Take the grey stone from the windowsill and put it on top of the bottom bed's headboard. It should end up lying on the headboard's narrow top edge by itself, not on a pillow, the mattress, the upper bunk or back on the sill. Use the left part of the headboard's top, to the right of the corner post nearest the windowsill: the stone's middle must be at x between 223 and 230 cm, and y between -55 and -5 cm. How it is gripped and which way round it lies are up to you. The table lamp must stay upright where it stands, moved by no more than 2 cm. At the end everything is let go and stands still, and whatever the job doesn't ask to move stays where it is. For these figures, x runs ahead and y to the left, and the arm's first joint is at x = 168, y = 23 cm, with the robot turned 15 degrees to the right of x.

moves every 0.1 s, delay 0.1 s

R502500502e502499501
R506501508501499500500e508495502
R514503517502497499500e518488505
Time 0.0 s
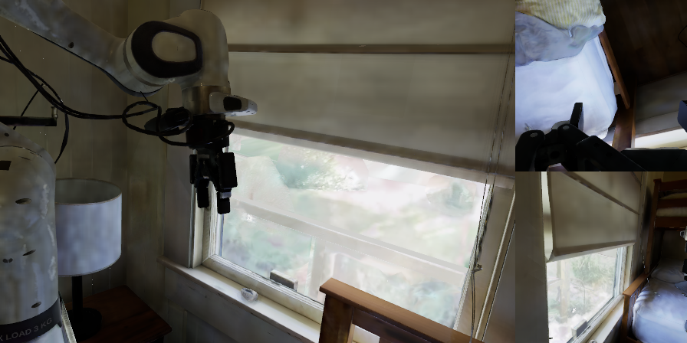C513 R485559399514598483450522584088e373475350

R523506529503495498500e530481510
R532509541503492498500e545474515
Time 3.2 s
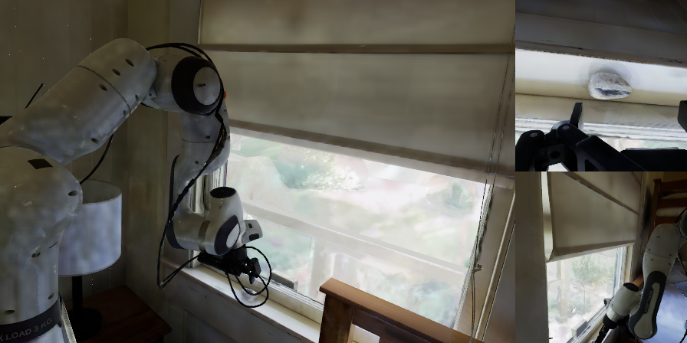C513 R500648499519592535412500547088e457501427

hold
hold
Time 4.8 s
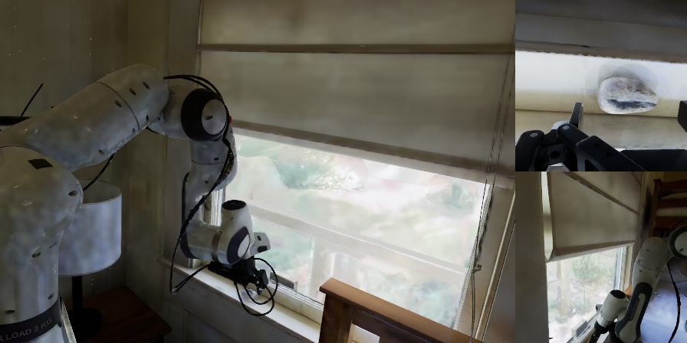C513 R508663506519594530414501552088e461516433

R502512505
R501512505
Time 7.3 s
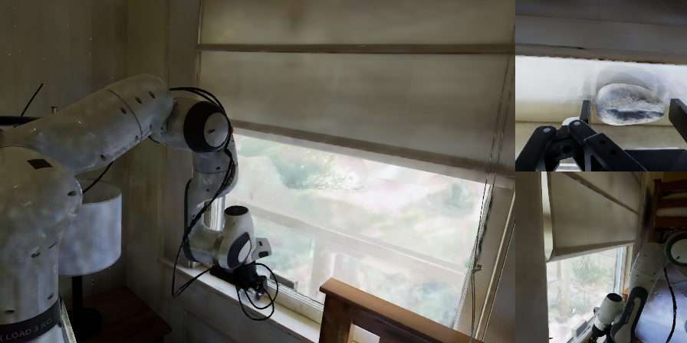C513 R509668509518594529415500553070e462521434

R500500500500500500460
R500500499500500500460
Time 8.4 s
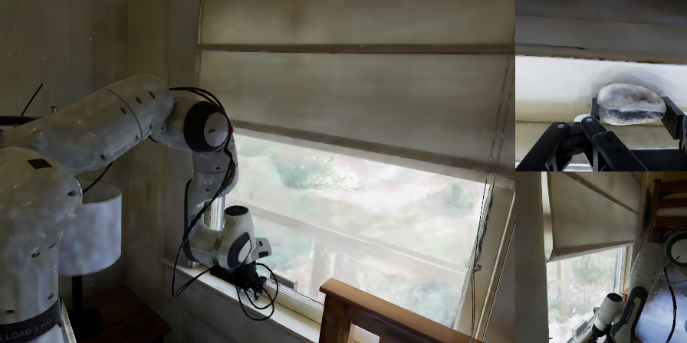C513 R509667508518594529415500553059e462521434

R499423469
R498434473
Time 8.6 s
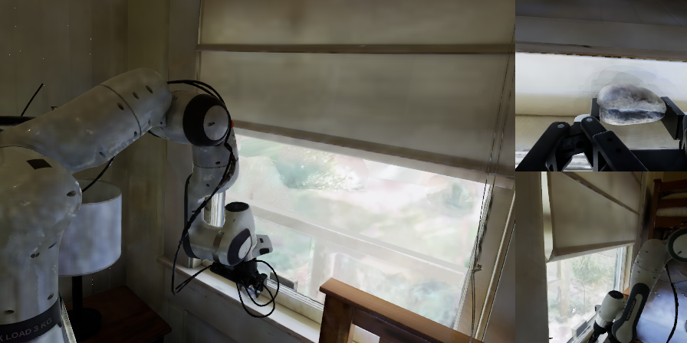C513 R510662506518594529415500553059e462516432

R502433465499501500490
R504435458
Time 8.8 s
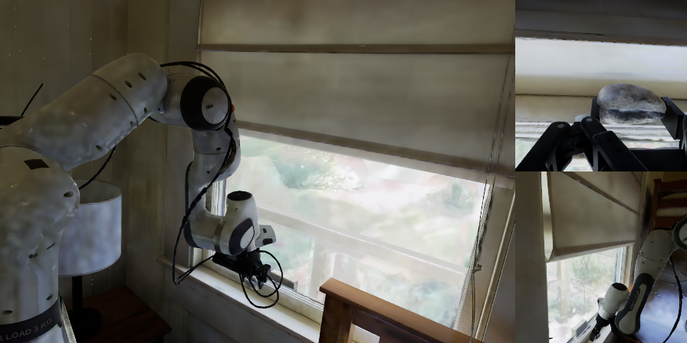C513 R511653503519594530416500554059e462508428

R511434451498501501490
R518431445
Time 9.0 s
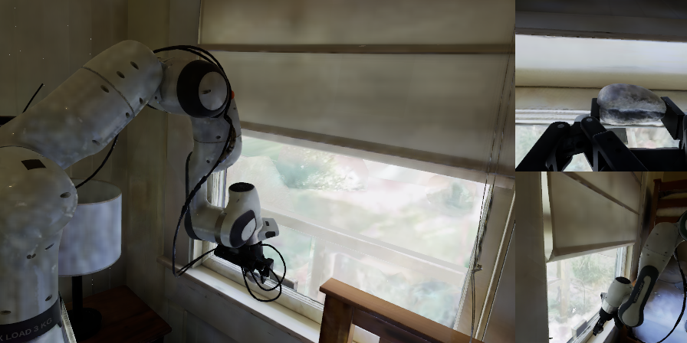C513 R513645499519594529416500555059e461501423

R513446456
R514446455499501500490
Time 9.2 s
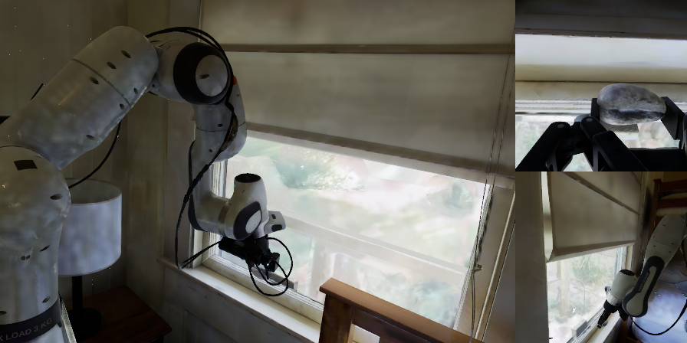C513 R517637492519594529417499556059e462494416

R514446455
R517442453
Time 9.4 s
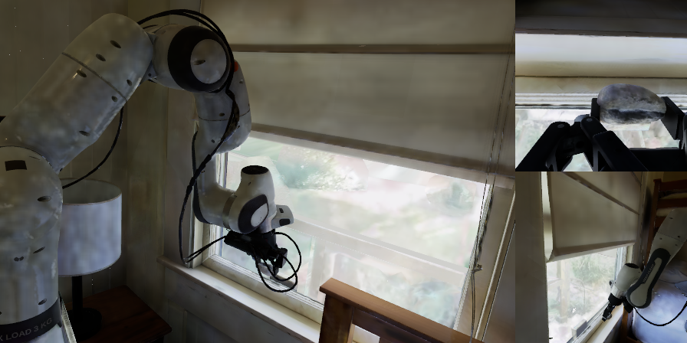C513 R520631486519594529417499556059e463489409

R522437448499501500490
R528437443
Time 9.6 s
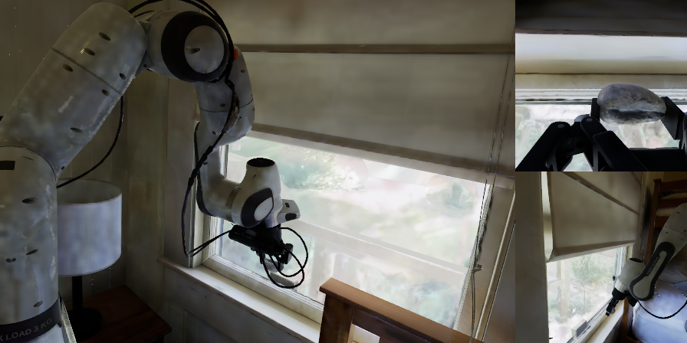C513 R524624481518594529417499556059e463484402

R530439441498502499490
R528451446
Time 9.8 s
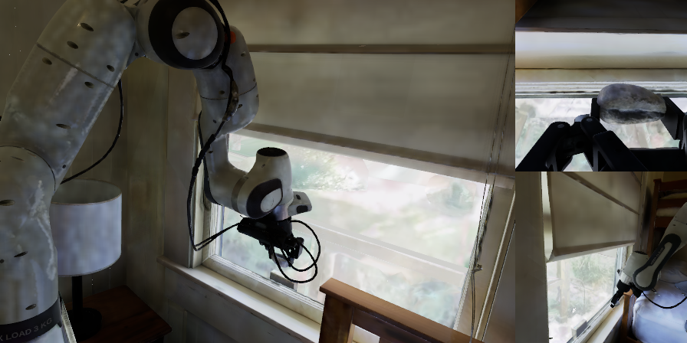C513 R530615473519594529418498557059e462480393

R525462453498502499490
R522471460
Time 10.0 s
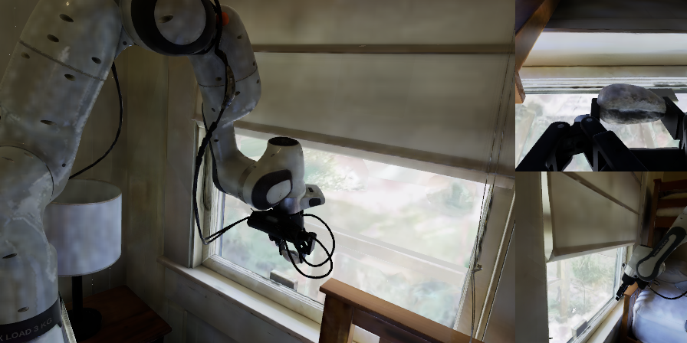C513 R536608465520594529419499558059e460476387

R515480472
R518483474
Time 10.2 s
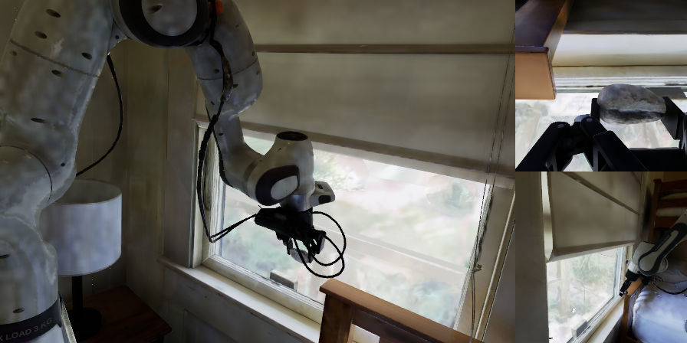C513 R539605459520594528419500559059e458475384

R522485473499501500490
R529485469
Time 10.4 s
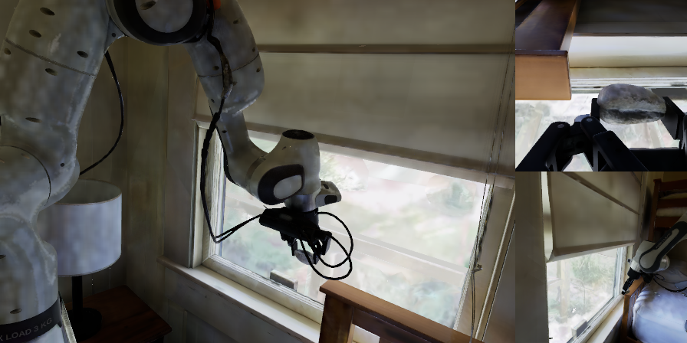C513 R542604455520594528419500559059e458474382

R527485475
R530488476500502500490
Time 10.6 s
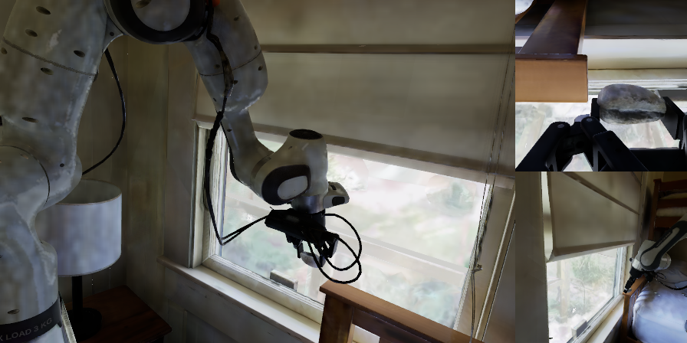C513 R546603450520594528419500559059e458474380

R532491477
R536494475
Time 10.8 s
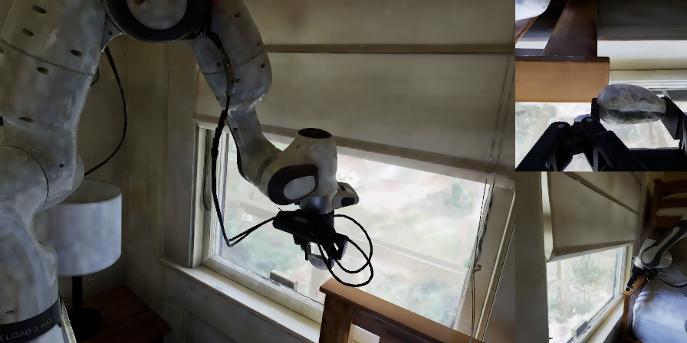C513 R549602446520594527420500560059e459474378

R532496481
R535500480501502500490
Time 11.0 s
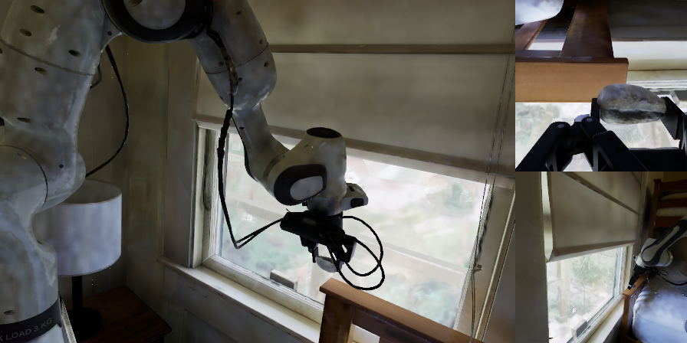C513 R554601442520594527420500560059e460474377

R537502480
R540503478
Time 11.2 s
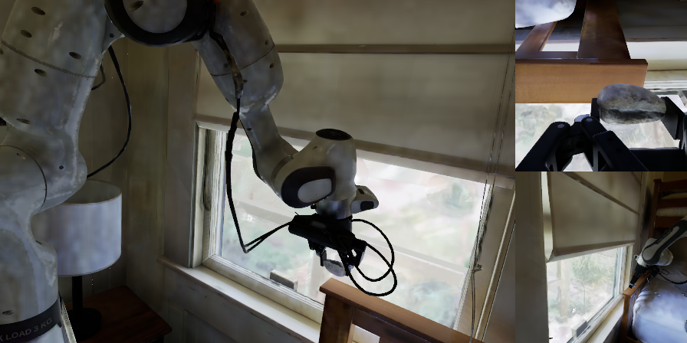C513 R558601438521594527420500560059e461475375

R536502481
R534502482
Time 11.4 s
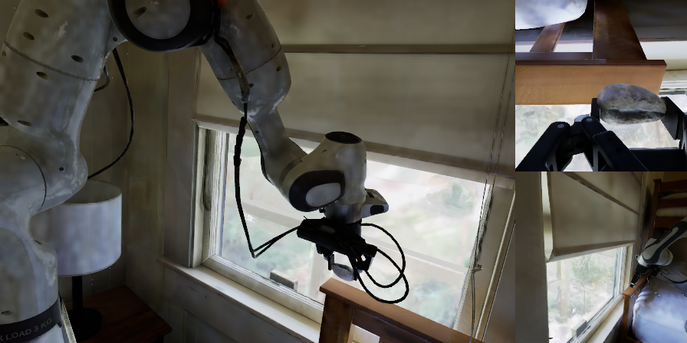C513 R562602435521594527421500561059e464477373

R530501485
R527501488
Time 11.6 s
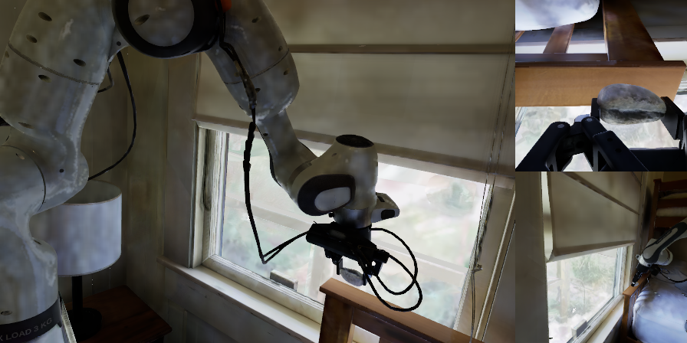C513 R566603432521594527421500561059e466479372

R525500489
R522500491
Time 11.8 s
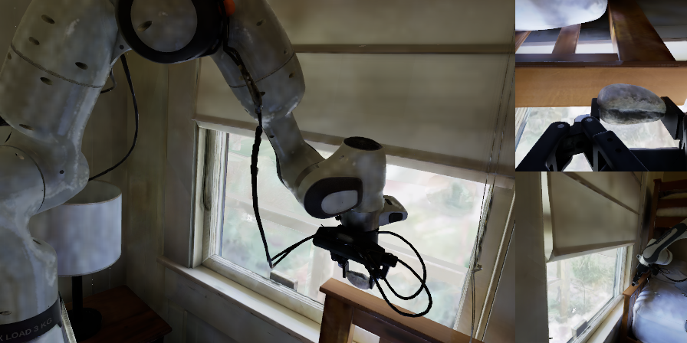C513 R569603430521594527421500561059e467480371

R519499492
R517499493
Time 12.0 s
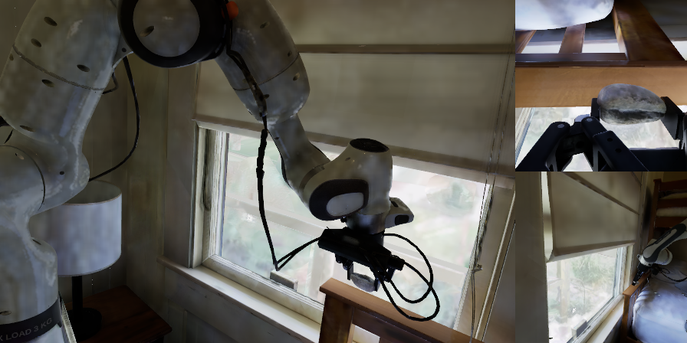C513 R571603428521594527421500561059e468481370

R516499493
R515499493
